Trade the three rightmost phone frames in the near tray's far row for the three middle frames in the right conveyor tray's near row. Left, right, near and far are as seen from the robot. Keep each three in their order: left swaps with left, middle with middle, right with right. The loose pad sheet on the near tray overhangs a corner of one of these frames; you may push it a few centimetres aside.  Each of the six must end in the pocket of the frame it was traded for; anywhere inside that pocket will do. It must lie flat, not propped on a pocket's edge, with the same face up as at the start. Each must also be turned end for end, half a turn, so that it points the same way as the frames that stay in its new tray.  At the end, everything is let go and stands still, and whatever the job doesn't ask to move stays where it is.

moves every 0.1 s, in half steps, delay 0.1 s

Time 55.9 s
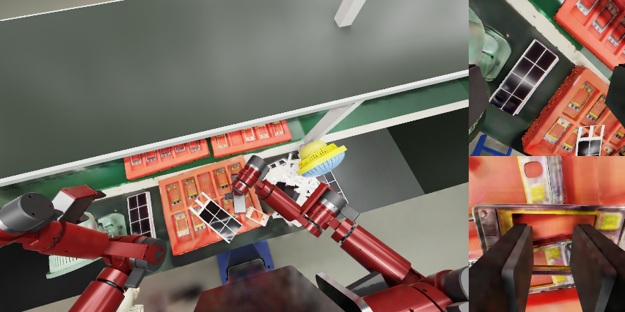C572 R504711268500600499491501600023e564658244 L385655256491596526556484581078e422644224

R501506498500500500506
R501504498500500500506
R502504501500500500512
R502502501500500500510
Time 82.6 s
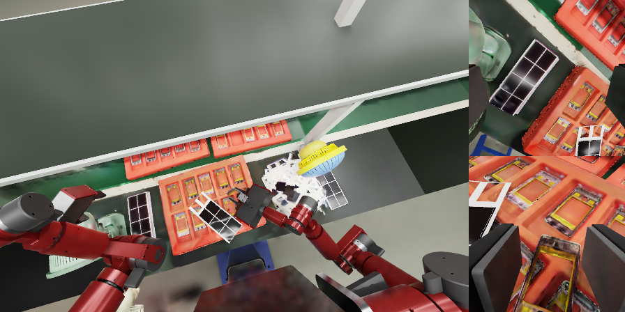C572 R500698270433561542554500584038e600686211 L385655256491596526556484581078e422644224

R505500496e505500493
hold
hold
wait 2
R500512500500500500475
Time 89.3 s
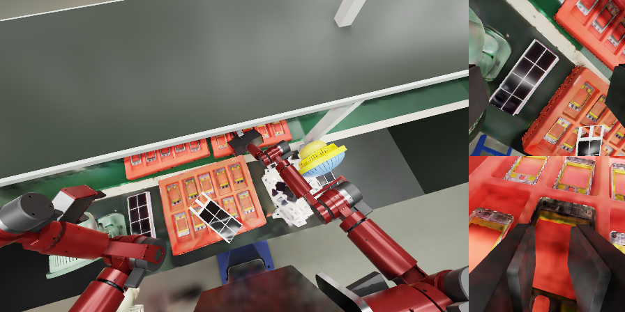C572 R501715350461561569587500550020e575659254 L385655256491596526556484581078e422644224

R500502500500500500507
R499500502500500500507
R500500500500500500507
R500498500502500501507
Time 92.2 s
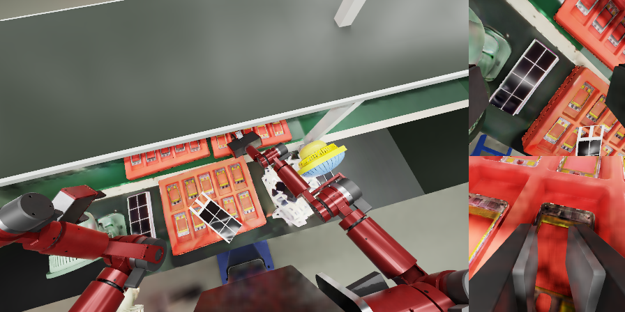C572 R500721350461561569587499550017e574656255 L385655256491596526556484581078e422644224

R502474501499500502521
R500474500499500502521
R500474500500500500505
R502486501
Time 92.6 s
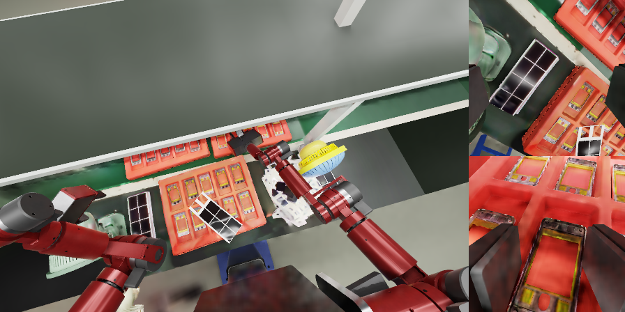C572 R500715350460561569587500550039e575659254 L385655256491596526556484581078e422644224

hold
hold
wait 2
R510502502498504499500e502500501
R535502510491512496500e503496507
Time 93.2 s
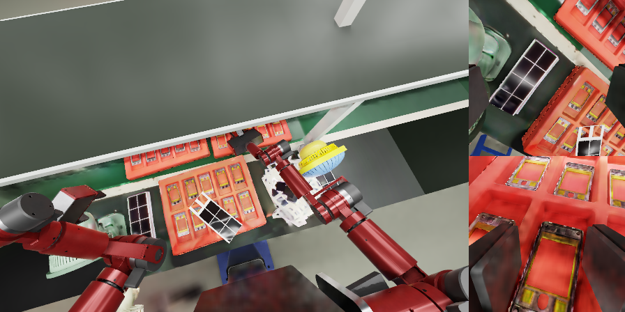C572 R501714350461561569587500549039e576659254 L385655256491596526556484581078e422644224

R560500515483520493500e504490512
R576494521481524492500e506488516
R574492520483524493500e507488515
R550492513491518496500e503492509
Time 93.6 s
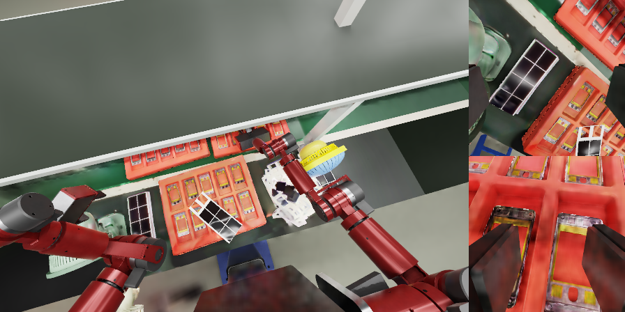C572 R515715353475572565594500535039e577657256 L385655256491596526556484581078e422644224

R518494505497506498500e500498503
hold
hold
hold
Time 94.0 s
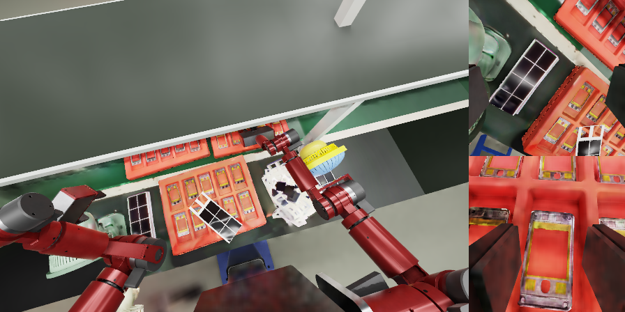C572 R519714354480574564595500530039e577656257 L385655256491596526556484581078e422644224

hold
R498512499502504501475
R497524500502506501475
R496526499500506500491
R497516500
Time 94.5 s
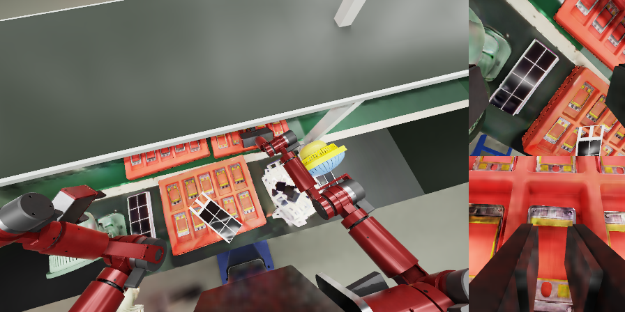C572 R519717354482574565596500527016e576656257 L385655256491596526556484581078e422644224

R498516499
R500518500
R500518500
R500514500
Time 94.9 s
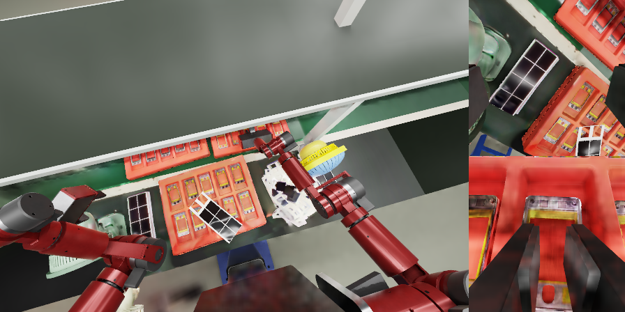C572 R519721354482574565597500526015e575654259 L385655256491596526556484581078e422644224

R500508500
R500508500
R498506499
R498504499
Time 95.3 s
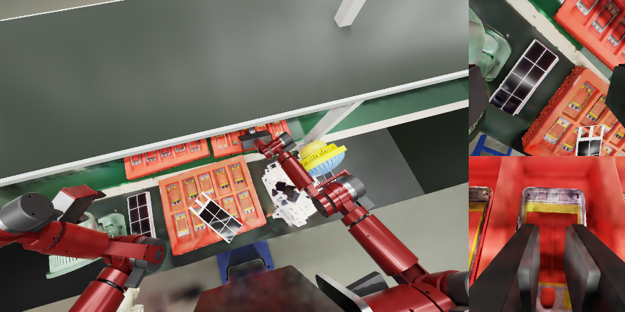C572 R519723354482574565597500526015e575652259 L385655256491596526556484581078e422644224

R500502500499500502514
R500502500497500500514
R501490498498502499507
R500476500500502500507
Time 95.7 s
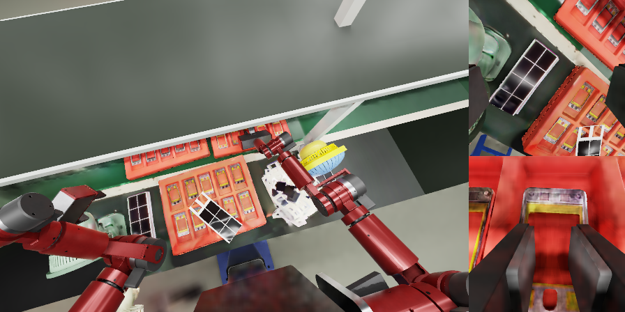C572 R518723354482574565597500526021e575652260 L385655256491596526556484581078e422644224

R498484499502500501507
R500482500500500500507
R500476500500500500507
R500484500502500501507
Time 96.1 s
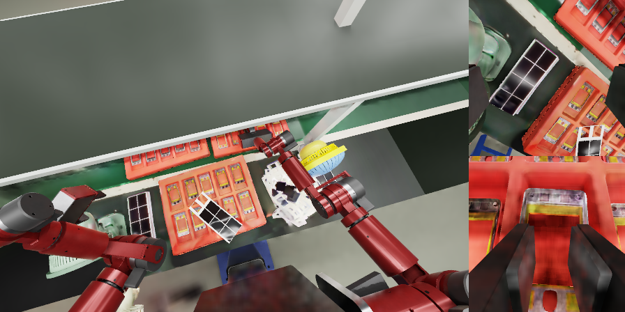C572 R518718354483574565597500526021e575654258 L385655256491596526556484581078e422644224

R501498498500500500507
R500502500498500499507
R500500500500500500507
R500498500500500500507
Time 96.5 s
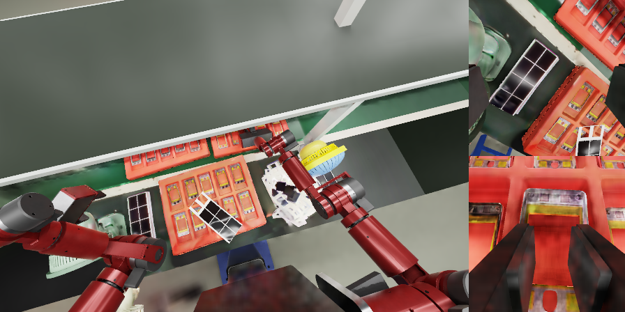C572 R519717354483574565597500525021e575654258 L385655256491596526556484581078e422644224

R500502500500500500507
R499498502500500500507
R500500500500500500507
R500500500500500500507
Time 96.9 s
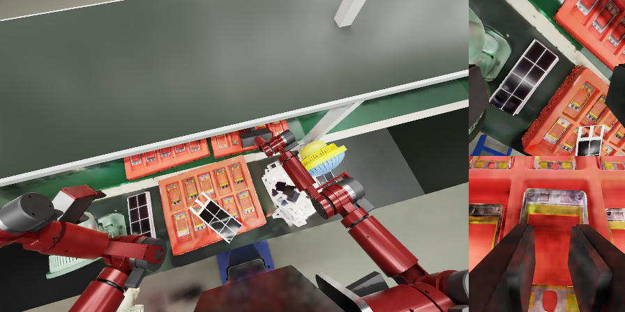C572 R518717354483574565597500525021e575654258 L385655256491596526556484581078e422644224

R498500496498498499507e501502498
R491492491498494499507e502506497
R484486484496488499507e501508491
R479482473494482498507e501510488
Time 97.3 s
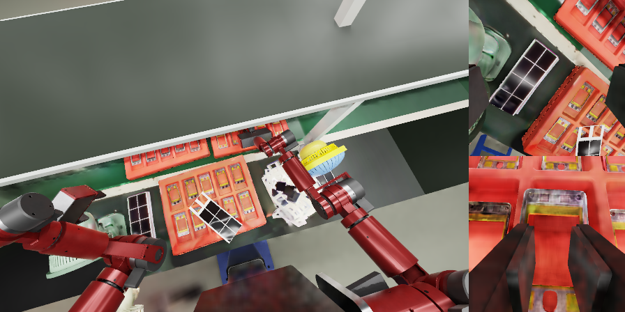C572 R517716353481575563596500529021e575655257 L385655256491596526556484581078e422644224

R472476463491478499507e501514488
R466470457491472499507e501512488
R464462450493466500507e501514484
R464456446496462502507e503516482
